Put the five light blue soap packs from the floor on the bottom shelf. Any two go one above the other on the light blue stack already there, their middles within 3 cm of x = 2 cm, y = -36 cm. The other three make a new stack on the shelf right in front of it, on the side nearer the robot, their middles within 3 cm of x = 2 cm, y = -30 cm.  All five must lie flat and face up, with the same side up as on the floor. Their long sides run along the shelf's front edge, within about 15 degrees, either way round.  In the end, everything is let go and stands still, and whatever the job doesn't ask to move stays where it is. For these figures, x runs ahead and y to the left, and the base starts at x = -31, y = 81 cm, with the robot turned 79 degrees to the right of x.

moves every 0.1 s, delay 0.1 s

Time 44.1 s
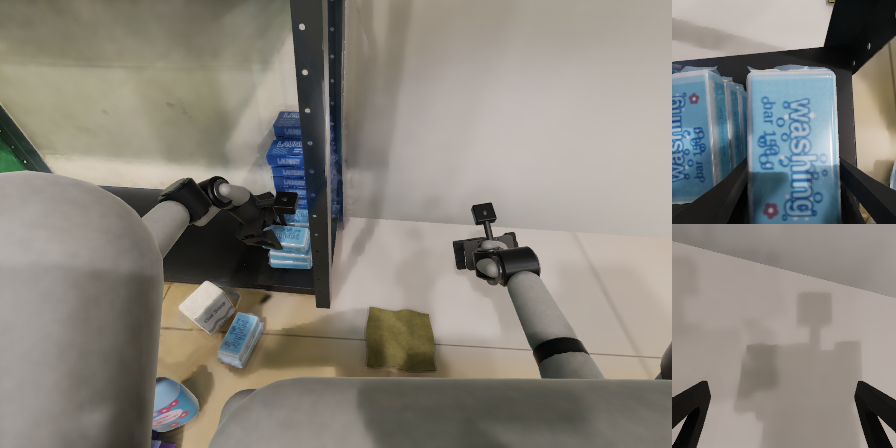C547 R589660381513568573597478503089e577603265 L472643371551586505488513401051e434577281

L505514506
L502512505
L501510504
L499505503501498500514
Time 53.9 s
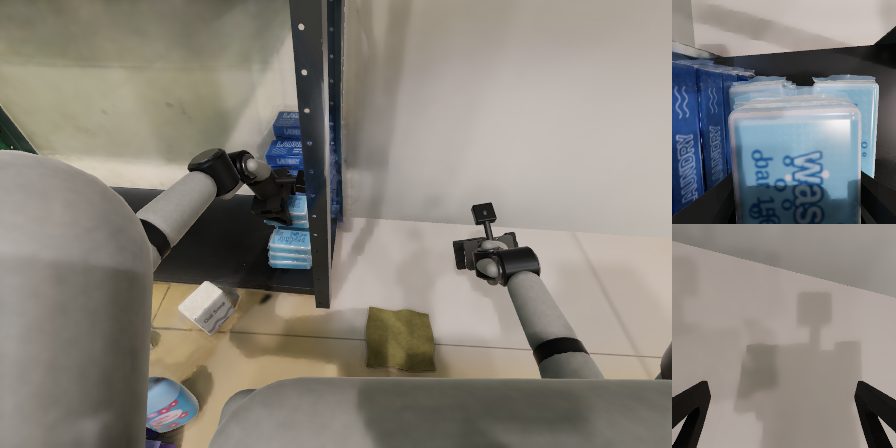C547 R589660381513568573597478503089e577603265 L476635382536592515490520403051e437573287

L501497501
hold
hold
hold
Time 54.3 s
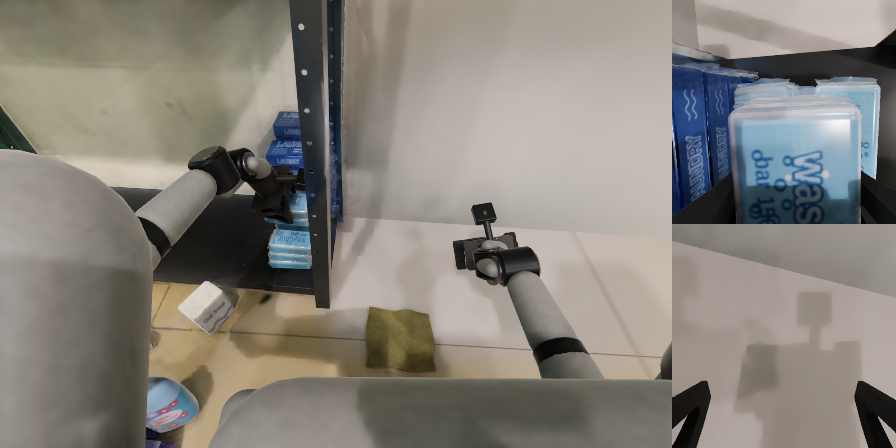C547 R589660381513568573597478503089e577603265 L477634383536592516489521403051e437572287

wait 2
L504506507
L508512513
L510514513
L511513511
L506510508
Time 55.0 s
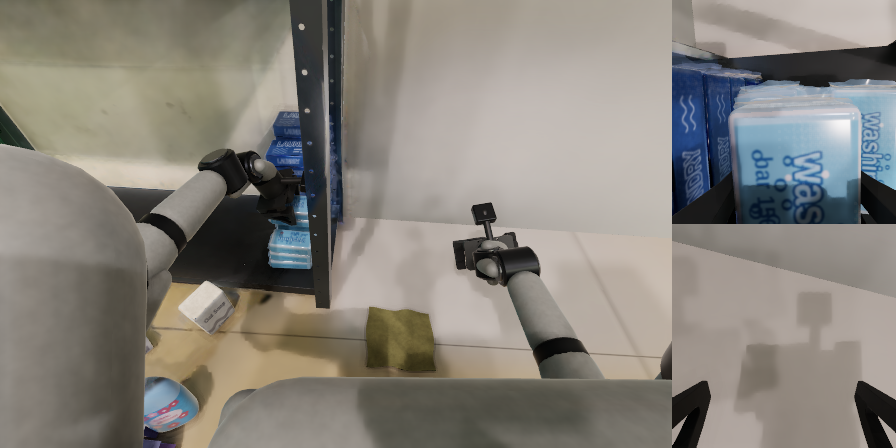C547 R589660381513568573597478503089e577603265 L478638386536592515489520403051e442573290

L503509506
L501506503500500500514
L501503502500500500509
L500502500500500500508
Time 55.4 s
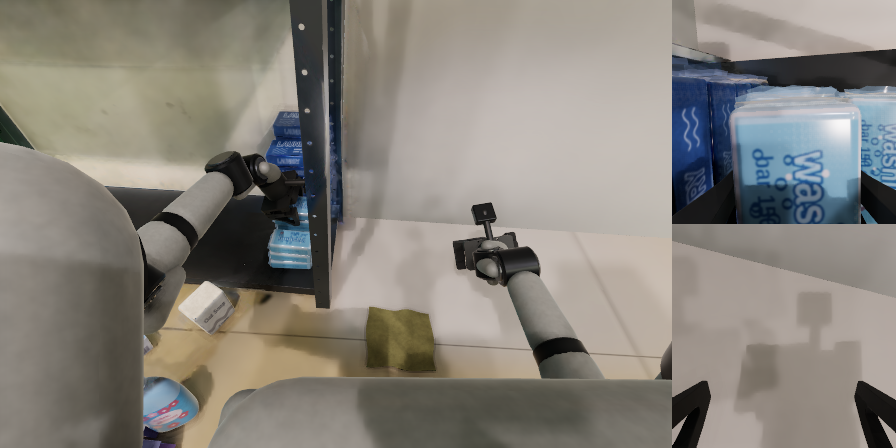C547 R589660381513568573597478503089e577603265 L480640388536592515489520403055e445573292

L500503499
L500505498
L500505498
L500505498
L500504499
L500503499
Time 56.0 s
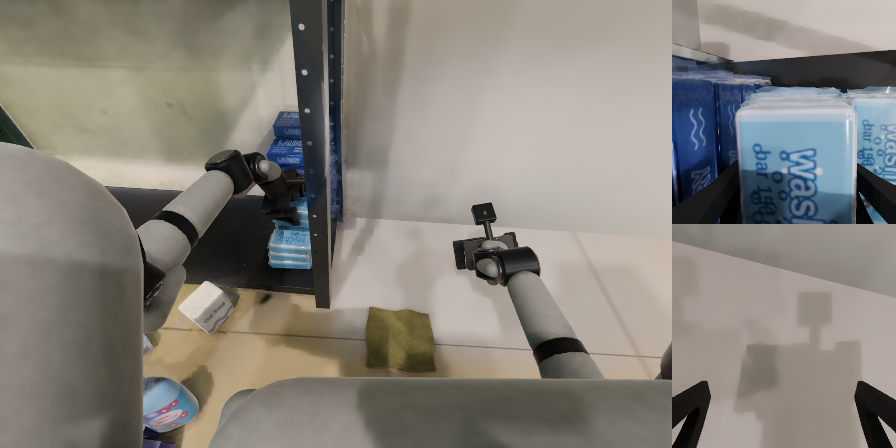C547 R589660381513568573597478503089e577603265 L480640388536592516489521403058e445573293

L501503499
L500503500
L500502500
L500502499
L500502499
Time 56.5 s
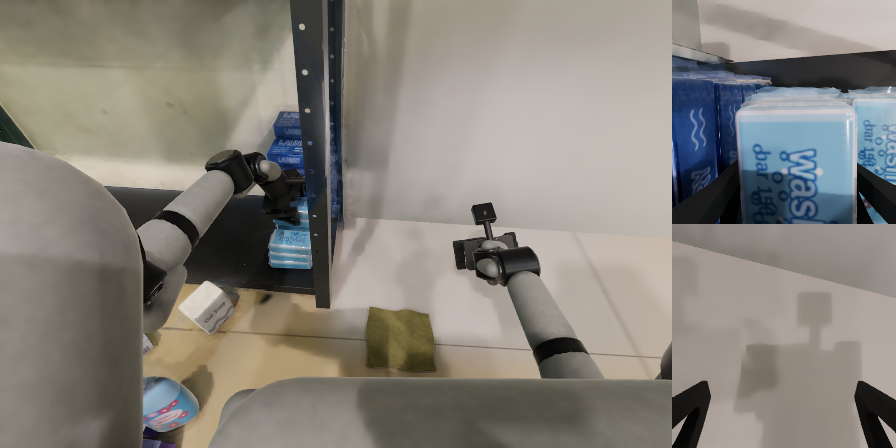C547 R589660381513568573597478503089e577603265 L480640388536592516489521403058e445573293

L499502499
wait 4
L500485499
L500468500
L494453495500499500500
L488448489500497500500
L475468473499493500513
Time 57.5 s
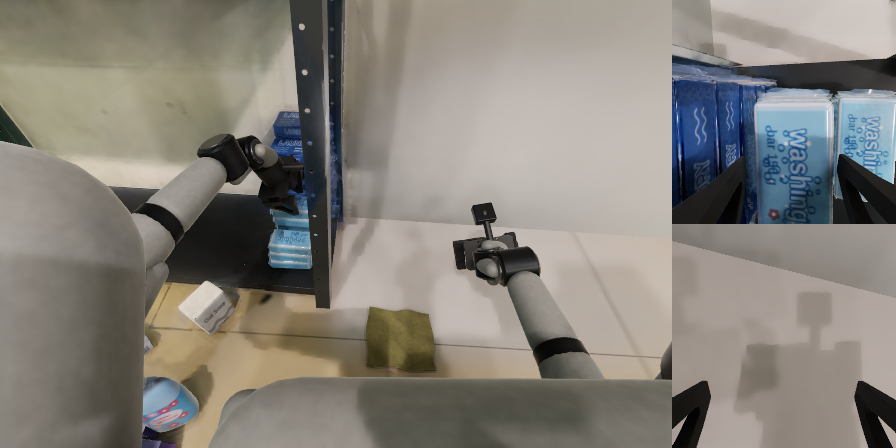C547 R589660381513568573597478503089e577603265 L479627387537592517491521403058e439571289

L466488462497489499513
L465505459496489499516
L469506464497491499510
L481502473499494499505
